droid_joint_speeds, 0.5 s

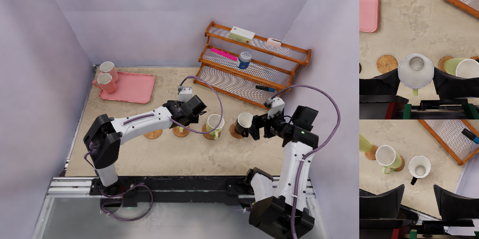R joints -30 50 46 -49 -36 -37, 226 -336 177, 71 26 -66, 34 -94 -1, 85. L joints -56 105 82 -38 -35 -46, 304 -7 129, 69 -1 -72, -2 -100 -1, 81. Camera -109 11 851, 48 -1 -88, 0 -100 0

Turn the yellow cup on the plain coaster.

[0.00, 0.00, 0.00, 0.00, 0.00, 0.00, 0.00, 0.00, 0.01, 0.00, 0.00, -0.01, 0.00, 0.53]
